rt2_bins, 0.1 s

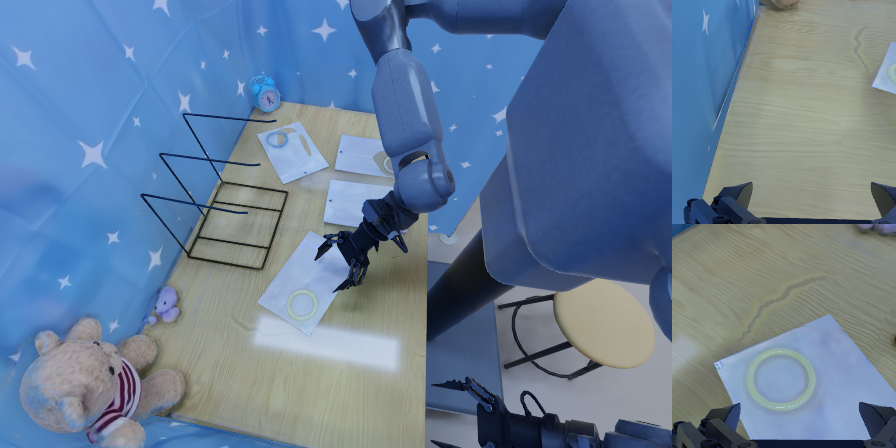R 354 73 95, 54 37 -76, 62 -78 6, 88. L 109 307 106, 78 -5 -63, 2 -99 11, 89. Camera 289 319 764, 8 -49 -87, -99 -16 0

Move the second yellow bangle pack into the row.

0 145 137 123 134 123 104 1 125 132 129 134 127 125 2
